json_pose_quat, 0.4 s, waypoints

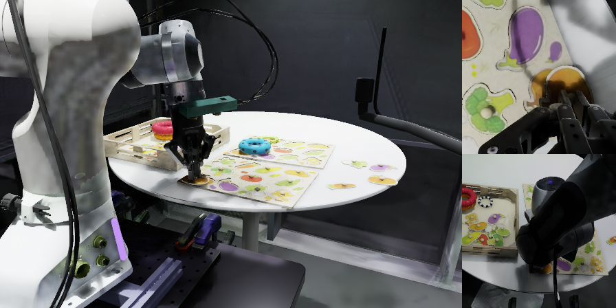R 379 8 29, -9 -16 -98, -88 47 1, 12. Camera -346 -408 371, 86 38 -33, 40 -92 0
{"arm": {"position": [0.379, 0.008, 0.029], "rotation": [0.080, 0.514, -0.853, 0.044], "gripper": 0.012}}

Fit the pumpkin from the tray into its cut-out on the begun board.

{"arm": {"position": [0.395, 0.004, 0.023], "rotation": [0.077, 0.519, -0.850, 0.050], "gripper": 0.000}}
